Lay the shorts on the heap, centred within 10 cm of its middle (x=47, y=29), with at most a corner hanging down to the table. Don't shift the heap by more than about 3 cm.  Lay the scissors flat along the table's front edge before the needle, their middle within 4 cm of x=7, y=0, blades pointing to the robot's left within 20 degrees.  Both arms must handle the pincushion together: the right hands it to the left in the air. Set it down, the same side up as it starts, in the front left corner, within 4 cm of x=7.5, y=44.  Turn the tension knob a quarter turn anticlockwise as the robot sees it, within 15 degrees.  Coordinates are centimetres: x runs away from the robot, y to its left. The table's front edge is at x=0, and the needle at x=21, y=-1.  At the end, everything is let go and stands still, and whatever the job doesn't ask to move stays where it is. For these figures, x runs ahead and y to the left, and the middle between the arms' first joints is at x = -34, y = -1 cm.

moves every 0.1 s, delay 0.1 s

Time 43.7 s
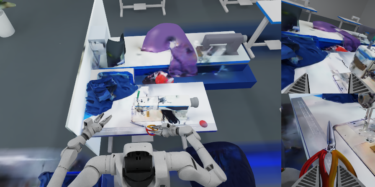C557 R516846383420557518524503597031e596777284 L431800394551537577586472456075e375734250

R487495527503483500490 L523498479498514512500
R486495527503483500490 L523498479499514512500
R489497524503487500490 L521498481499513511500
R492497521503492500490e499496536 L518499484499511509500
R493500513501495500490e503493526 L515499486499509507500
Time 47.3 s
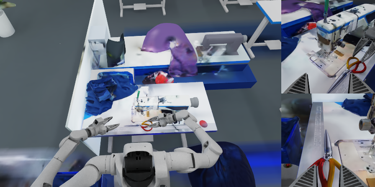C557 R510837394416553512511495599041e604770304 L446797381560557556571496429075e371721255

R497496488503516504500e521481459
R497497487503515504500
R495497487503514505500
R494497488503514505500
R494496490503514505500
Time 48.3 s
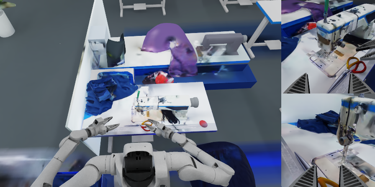C557 R508829392431532565565487575041e606766270 L446797381560557556571496429075e371721255

R492493498505515505500
R492493499505514506500
R493492501505514506500
R495493503505515505500
R495494504504515505500
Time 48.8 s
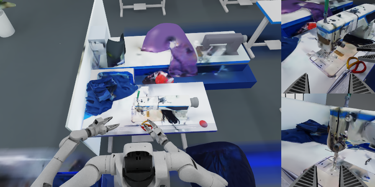C557 R505826392446521581581488557041e595771259 L446797381560557556571496429075e371721255

R494494505504514505500
R494494506505514505500
R495493507506514505500
R494493508506515506500
R494494509505515506500
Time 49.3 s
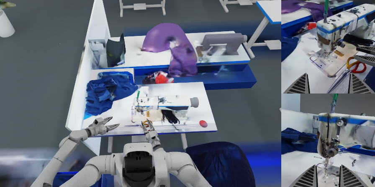C557 R503825395470510595595493531041e575779252 L446797381560557556571496429075e371721255

R494494509505514505500
R494494507505512504500e460509501
R494494506504509504500
R495495505503508504500
R495494505503509503500
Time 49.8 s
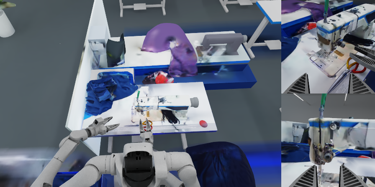C557 R501824397489503599599498511041e557783253 L446797381560557556571496429075e371721255

R494494505504509503500
R494495505503506502500
R496496503502502501500
R497496501
R497497500e495499499
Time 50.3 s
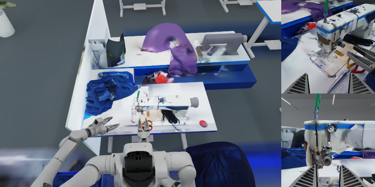C557 R500823398496501600600500504041e550785254 L446797381560557556571496429075e371721255

R497497500e495499499
R498498499
hold
hold
hold
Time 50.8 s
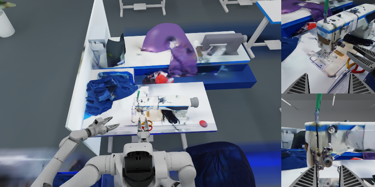C557 R500822398496500600600500504041e549785254 L446797381560557556571496429075e371721255

hold
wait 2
R500500509
R500500516
R501500518
R501501511
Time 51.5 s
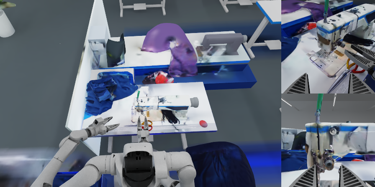C557 R499821402495499600600500505041e548785256 L446797381560557556571496429075e371721255

R501502509
R501503510
R501502510
R501502508
R501502507
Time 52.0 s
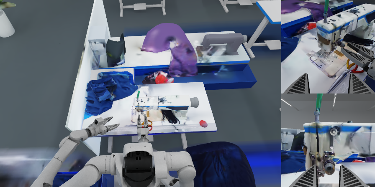C557 R499821406495499600600500505041e547787259 L446797381560557556571496429075e371721255

R501502507
R501502508
R501502507
R501502505499501500495
R502503503499501500495
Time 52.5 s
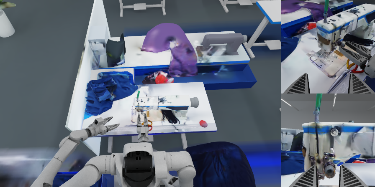C557 R498821409495499600600500505040e547787260 L446797381560557556571496429075e371721255

R502502502499501500489
R502502501499500500489
R502501501500500501489
R502502501500500501489
R500501501500500500489
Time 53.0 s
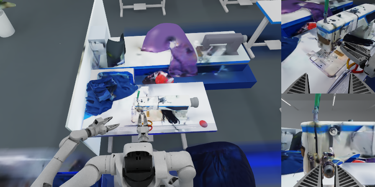C557 R499822409496499600600500504021e546787261 L446797381560557556571496429075e371721255

R499501500500500500490
R499501500500500500495
R499501500500500500495
R499501500500500500495
R499501500499500500505
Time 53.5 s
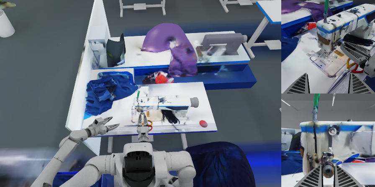C557 R499822409496499600600501504020e546787261 L446797381560557556571496429075e371721255

hold
hold
hold
hold
R499501500500500495500
R500500500500500490500
